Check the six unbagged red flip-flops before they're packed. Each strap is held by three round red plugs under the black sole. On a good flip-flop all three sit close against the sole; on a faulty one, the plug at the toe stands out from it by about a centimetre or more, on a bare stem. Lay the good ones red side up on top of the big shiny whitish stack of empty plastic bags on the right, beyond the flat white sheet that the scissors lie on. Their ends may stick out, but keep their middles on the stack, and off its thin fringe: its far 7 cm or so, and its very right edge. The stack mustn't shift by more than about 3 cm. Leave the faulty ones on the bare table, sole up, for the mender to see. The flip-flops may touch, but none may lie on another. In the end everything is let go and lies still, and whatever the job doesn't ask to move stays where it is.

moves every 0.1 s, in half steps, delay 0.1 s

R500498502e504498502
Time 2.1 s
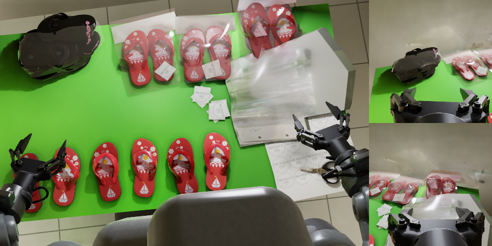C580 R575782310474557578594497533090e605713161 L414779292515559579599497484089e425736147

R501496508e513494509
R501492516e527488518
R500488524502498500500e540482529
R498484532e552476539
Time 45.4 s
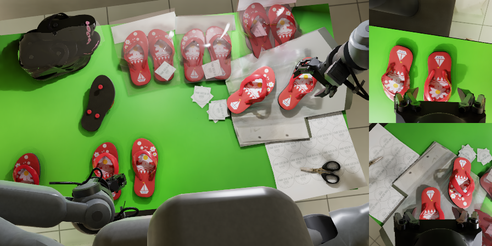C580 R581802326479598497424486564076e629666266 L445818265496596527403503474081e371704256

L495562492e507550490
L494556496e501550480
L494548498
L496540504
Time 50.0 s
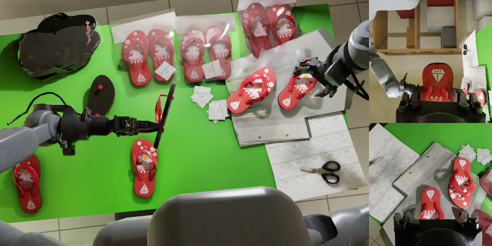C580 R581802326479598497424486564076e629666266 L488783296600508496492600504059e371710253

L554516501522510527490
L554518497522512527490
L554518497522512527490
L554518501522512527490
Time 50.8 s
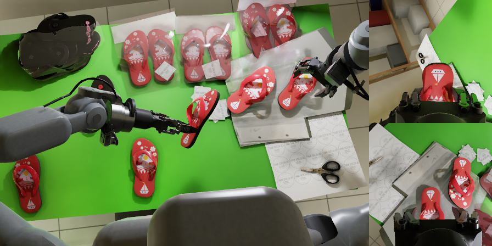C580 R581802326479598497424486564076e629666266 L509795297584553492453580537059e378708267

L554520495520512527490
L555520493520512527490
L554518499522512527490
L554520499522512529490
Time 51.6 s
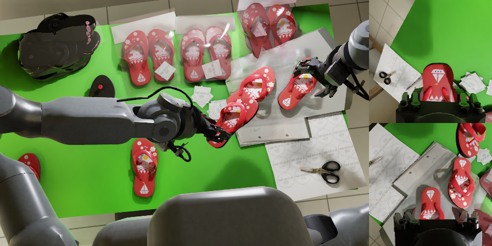C580 R581802326479598497424486564076e629666266 L529807297553585505434538565059e407711291

L552528497520512529490
L552528501520510529490
L548530499520510531490e617534523
L544538501520510529490e610548507
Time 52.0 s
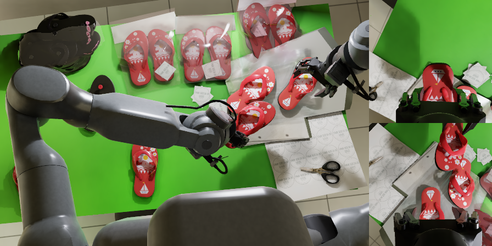C580 R581802326479598497424486564076e629666266 L539814298533593515434511574059e429715299

L542542499515508523490
L526530502509504515490
L508530505504502506490e517536487
L502534502
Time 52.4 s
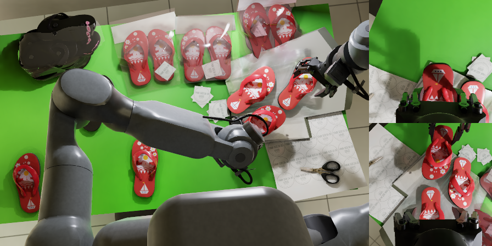C580 R581802326479598497424486564076e629666266 L545820298523595521436498577059e443723299

L498532500
L498526500
L500522500e499530486
L500514498e497530486
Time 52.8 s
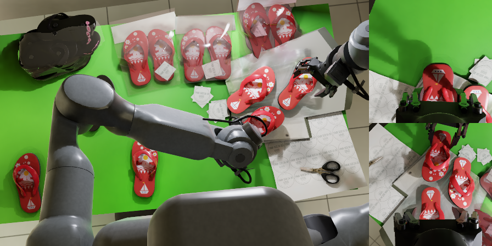C580 R581802326479598497424486564076e629666266 L545826298523595521436498577059e443727297

L498512498
L500510502
L498512500
L498514500
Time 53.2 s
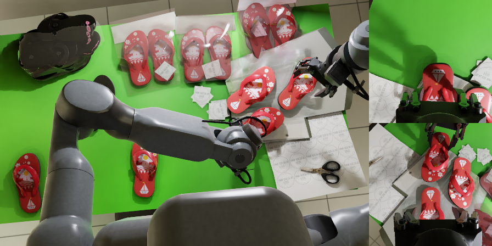C580 R581802326479598497424486564076e629666266 L545828298523595521436499577059e443731296

L498514500
L498510500e501518490
L500504498502500502518e501516492
L500502498500500502518
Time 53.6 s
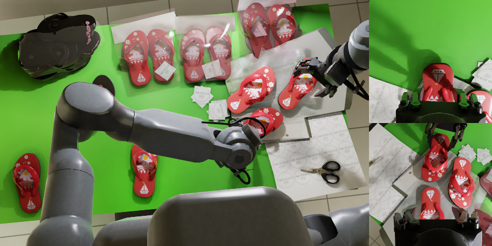C580 R581802326479598497424486564076e629666266 L545830298522595521436498577061e443732295

L502500498500500500514
hold
hold
hold
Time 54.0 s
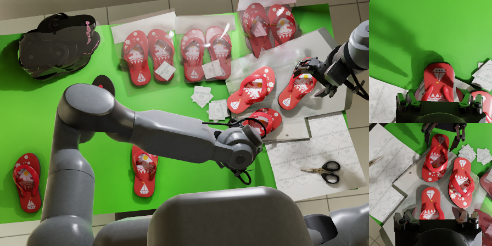C580 R581802326479598497424486564076e629666266 L545830298522595521436498577075e443732295

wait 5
L498462498
L496424494
L498402496
L494402494
L472416496500496498500
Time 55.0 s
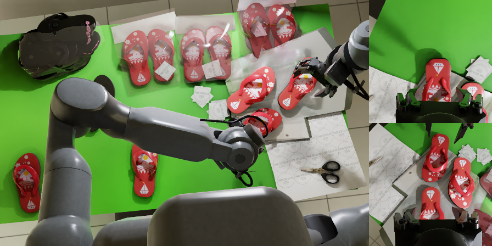C580 R581802326479598497424486564076e629666266 L543816296522595521435498576075e440728297

L452428497500492498500
L438460500498490500507
L438482502498490498507e446462503
L430498504498488500505e442464498
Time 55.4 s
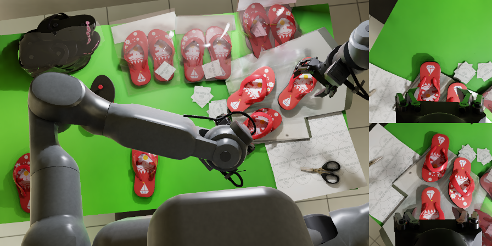C580 R581802326479598497424486564076e629666266 L533805296521595521431499572078e431722298

L428500501500490502500
L430502500498488500500
L430502502498488500500
L430502504498488500500
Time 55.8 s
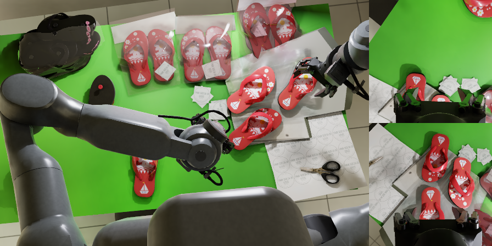C580 R581802326479598497424486564076e629666266 L517805296519596522424500564081e416717295

L432502502498488500500e441474480
L430502502498488500500e441472478
L430502504498490502500
L430504504498488502500
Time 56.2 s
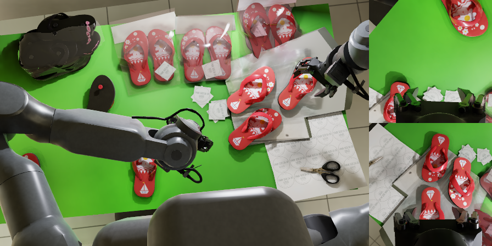C580 R581802326479598497424486564076e629666266 L502806297517596522418501557081e403713289

L430502504498488500500
L430502500498488500500
L430502500498488500500
L432502498498488500500
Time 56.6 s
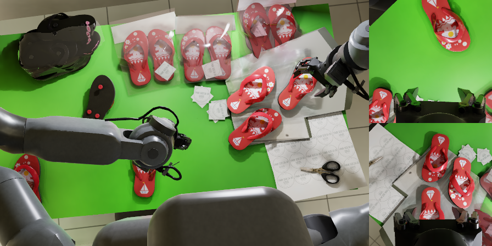C580 R581802326479598497424486564076e629666266 L488807297515596522413502550081e391711280

L430502498498488500500
L430502494498488500500e444494438
L428504491498488500500e446494434
L435504488496488500500
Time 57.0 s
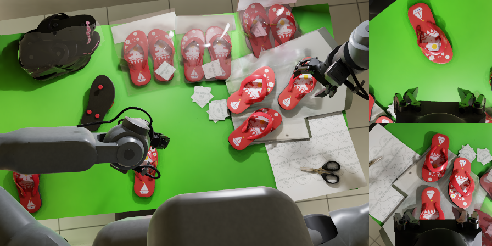C580 R581802326479598497424486564076e629666266 L473807297513597522409503542081e380708269

L433504486496488500500
L433502488498486500500
L431502486498486502500
L433502482498488500500
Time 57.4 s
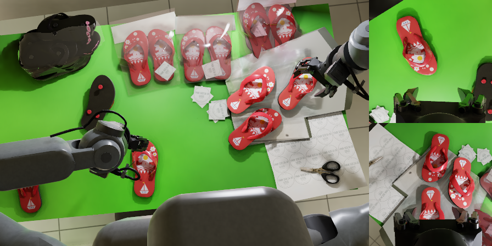C580 R581802326479598497424486564076e629666266 L459808294510597521405503532081e371705255

L433504482498488500500
L433504478498486500500
L435502478498488500500
L436502474496488500500
